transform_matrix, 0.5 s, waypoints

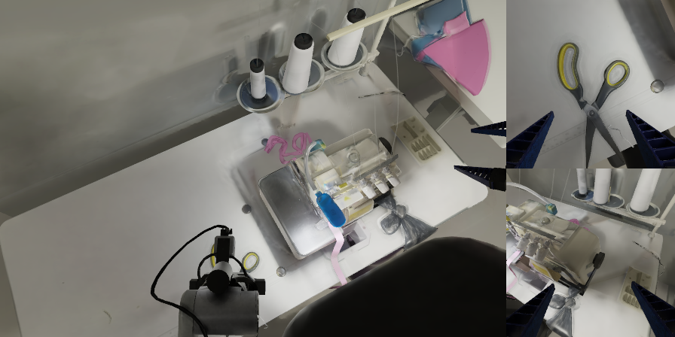R 242 -512 272, 70 40 -59, 49 -87 -1, 103. L 252 57 75, 27 -14 -95, -45 -89 0, 97. Camera 161 42 924, 35 -18 -92, -45 -89 0
right matrix: 0.519 0.493 0.698 0.242 0.286 -0.870 0.402 -0.512 0.806 -0.009 -0.592 0.272; gripper: 0.103
left matrix: 0.850 -0.452 0.271 0.252 -0.430 -0.892 -0.139 0.057 0.305 0.001 -0.952 0.075; gripper: 0.097

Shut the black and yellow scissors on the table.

left matrix: 0.850 -0.476 0.227 0.254 -0.459 -0.880 -0.125 0.049 0.259 0.002 -0.966 0.059
